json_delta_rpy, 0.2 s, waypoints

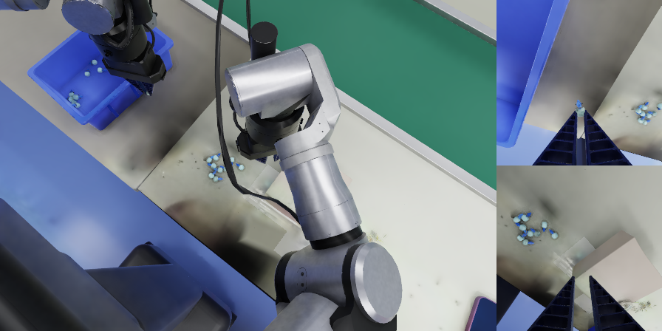R 389 -74 125, 0 0 -100, 78 -63 0, 22. L 350 240 127, 0 0 -100, 41 -91 0, 11. Camera 196 -163 772, 23 17 -96, 61 -79 0

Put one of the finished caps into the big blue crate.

{"right": {"position": {"x": -22.8, "y": 51.2, "z": -55.8}, "rotation": {"roll": -0.3, "pitch": 0.2, "yaw": 16.2}}, "left": {"position": {"x": 5.3, "y": 100.0, "z": 2.0}, "rotation": {"roll": 0.5, "pitch": 0.2, "yaw": 0.9}, "grip": 0.03}}
